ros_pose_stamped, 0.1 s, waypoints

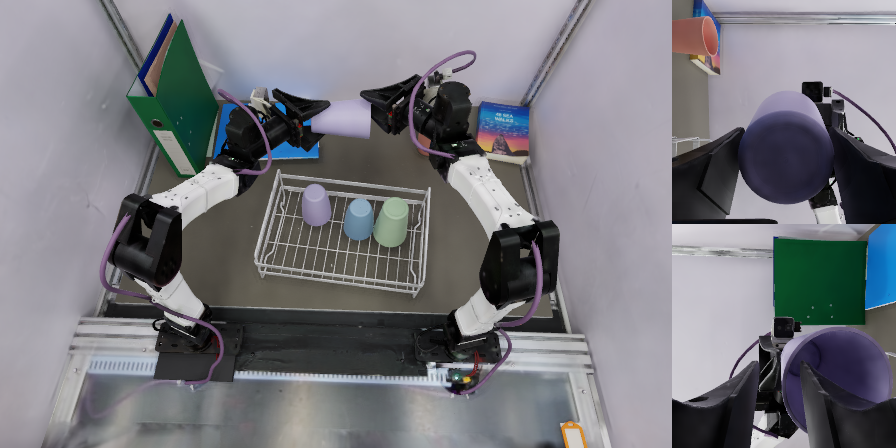R 439 -75 357, 70 71 -8, 0 -11 -99, 35. L 434 22 311, 71 -71 -2, 3 -1 100, 70. Camera -191 -28 970, 47 2 -88, 3 -100 0
right_pose: {position: {x: 0.4393, y: -0.0746, z: 0.3568}, orientation: {x: -0.690, y: 0.254, z: -0.281, w: 0.617}}
right_gripper: {position: 0.0347}
left_pose: {position: {x: 0.4338, y: 0.0223, z: 0.3106}, orientation: {x: 0.659, y: 0.277, z: 0.263, w: 0.648}}
left_gripper: {position: 0.0695}

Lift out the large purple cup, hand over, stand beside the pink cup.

right_pose: {position: {x: 0.4405, y: -0.0743, z: 0.3541}, orientation: {x: -0.691, y: 0.261, z: -0.279, w: 0.613}}
right_gripper: {position: 0.0352}
left_pose: {position: {x: 0.4338, y: 0.0223, z: 0.3113}, orientation: {x: 0.660, y: 0.275, z: 0.266, w: 0.647}}
left_gripper: {position: 0.0291}
